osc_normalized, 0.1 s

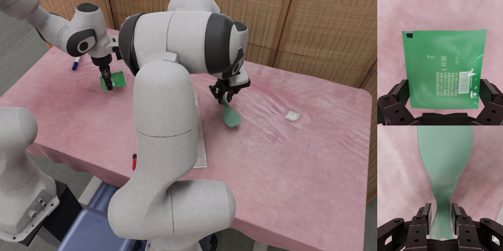R 575 -207 56, 0 1 -100, -64 77 0, 24. L 499 260 50, 0 0 -100, -77 -64 0, 81. Camera -217 -372 943, 56 22 -80, 37 -93 0

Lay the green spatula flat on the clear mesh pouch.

[-0.060, 0.023, 0.016, -0.008, -0.004, -0.015, 0.77, -0.012, -0.083, 0.012, 0.002, 0.000, -0.018, -0.60]
